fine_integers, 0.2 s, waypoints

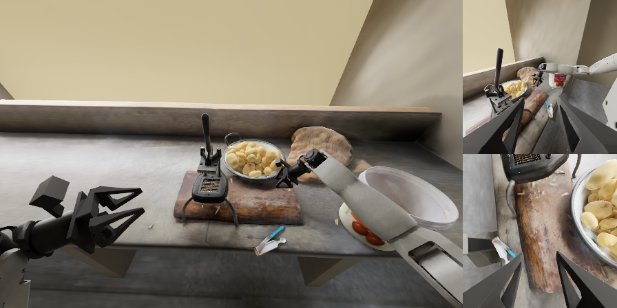R 658 -179 233, 9 59 -81, 96 -25 -7, 55. L 344 262 530, 50 -87 0, -87 -50 0, 57. Base. Camera 155 62 810, 79 -1 -62, 0 -100 1
65792,-17894,23329,-21043,-15800,-6211,5533,34395,26183,53007,15788,-9150,15797,5743,0,0,0

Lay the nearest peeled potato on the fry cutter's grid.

65797,-17885,23374,-20993,-15840,-6208,5582,34356,26109,52950,15700,-8995,15784,5727,913,351,0
